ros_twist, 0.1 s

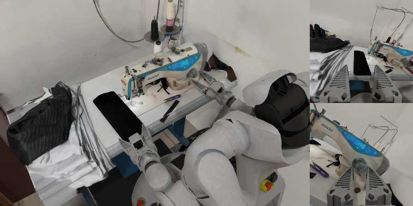R 524 -305 109, 100 1 -2, 2 -84 53, 54. L 370 205 160, 90 -20 -38, -11 -96 24, 102. Camera -185 477 1000, 56 -39 -73, -58 -81 -1

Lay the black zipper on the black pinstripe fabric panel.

right_twist: {linear: {x: -0.038, y: 0.011, z: -0.003}, angular: {x: 0.14, y: 0.20, z: 0.07}}
right_gripper: {position: 0.056}
left_twist: {linear: {x: 0.027, y: -0.069, z: -0.020}, angular: {x: 0.09, y: 0.04, z: -0.30}}
left_gripper: {position: 0.097}
